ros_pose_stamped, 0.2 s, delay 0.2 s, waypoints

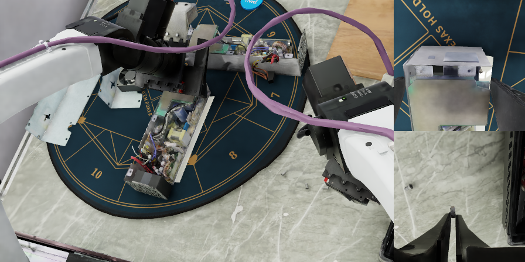R 238 -200 62, 22 -10 -97, -43 -90 0, 5. L 427 123 53, 45 -7 -89, -17 -99 -1, 86. Camera 5 -206 701, 42 36 -83, 19 -93 -31
right_pose: {position: {x: 0.2377, y: -0.2005, z: 0.0620}, orientation: {x: 0.968, y: -0.218, z: 0.118, w: 0.027}}
right_gripper: {position: 0.0048}
left_pose: {position: {x: 0.4269, y: 0.1234, z: 0.0529}, orientation: {x: 0.969, y: -0.082, z: 0.231, w: 0.017}}
left_gripper: {position: 0.0859}

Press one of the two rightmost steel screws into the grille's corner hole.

right_pose: {position: {x: 0.2293, y: -0.1677, z: 0.0618}, orientation: {x: 0.968, y: -0.217, z: 0.122, w: 0.030}}
right_gripper: {position: 0.0000}
left_pose: {position: {x: 0.4267, y: 0.1231, z: 0.0539}, orientation: {x: 0.969, y: -0.082, z: 0.233, w: 0.015}}
left_gripper: {position: 0.0865}
